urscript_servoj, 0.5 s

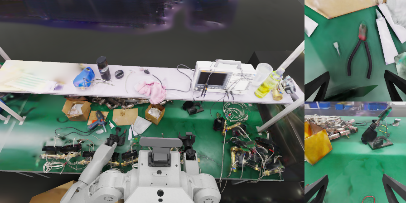R joints 30 -4 -2 126 -4 -27 1, 455 -235 200, 93 4 -36, 4 -100 0, 89. L joints -19 43 -10 -112 49 48 -16, 441 321 65, 53 -11 -84, -18 -98 1, 89. Camera -96 46 1502, 55 0 -84, 4 -100 3
servoj([0.5195, -0.0730, -0.0419, 2.1940, -0.0781, -0.4691, 0.0219]) # right
rq_move(2) # right
servoj([-0.3353, 0.7460, -0.1724, -1.9512, 0.8572, 0.8341, -0.2717]) # left
rq_move(3) # left

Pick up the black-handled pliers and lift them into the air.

servoj([0.5158, -0.0725, -0.0403, 2.1966, -0.0773, -0.4753, 0.0207]) # right
servoj([-0.2651, 0.8084, -0.2836, -1.8880, 0.8170, 0.7681, -0.1867]) # left
rq_move(22) # left
